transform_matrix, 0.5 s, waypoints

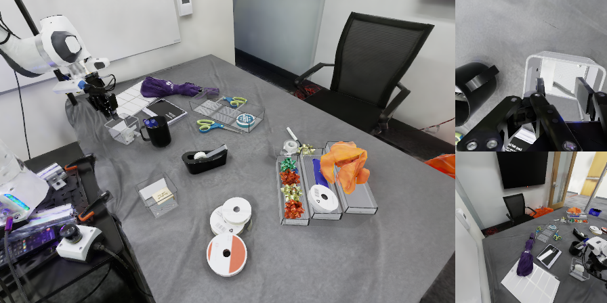R 329 182 122, 10 -21 -97, -49 84 -23, 39. Camera 268 -724 632, 39 62 -68, 82 -57 -6
matrix: -0.865 -0.492 0.100 0.329 -0.502 0.840 -0.206 0.182 0.017 -0.228 -0.973 0.122; gripper: 0.039

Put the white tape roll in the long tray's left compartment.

matrix: -0.871 -0.476 0.120 0.345 -0.490 0.845 -0.213 0.183 0.000 -0.244 -0.970 0.122; gripper: 0.040
